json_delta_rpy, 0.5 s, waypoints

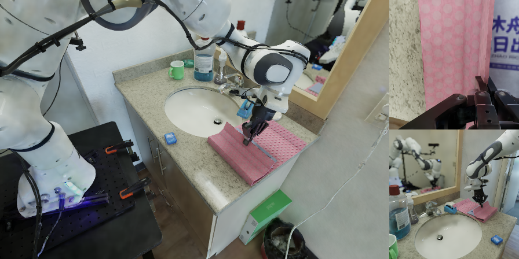R 585 -182 56, -34 -3 -94, 94 6 -34, 4. Camera 171 -507 597, 36 62 -70, 86 -50 0

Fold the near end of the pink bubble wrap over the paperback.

{"arm": {"position": {"x": -2.3, "y": 0.9, "z": -1.0}, "rotation": {"roll": 0.5, "pitch": -0.1, "yaw": -0.1}, "grip": 0.00}}
